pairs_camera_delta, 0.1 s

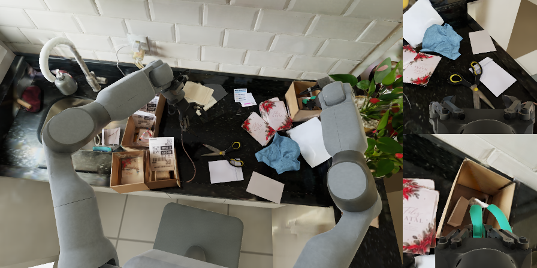R 511 -140 1043, 19 -4 98, 92 -35 -19, 20. L 5 -25 934, 56 62 54, -54 77 -33, 88. Camera 1198, 0 -39 -92

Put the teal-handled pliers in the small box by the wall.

R: position x=-3 y=+4 z=+14 rotation rx=+0.1 ry=-0.3 rz=+0.2 grip=+13 | L: rotation rx=+0.0 ry=+0.0 rz=+0.1 grip=+1
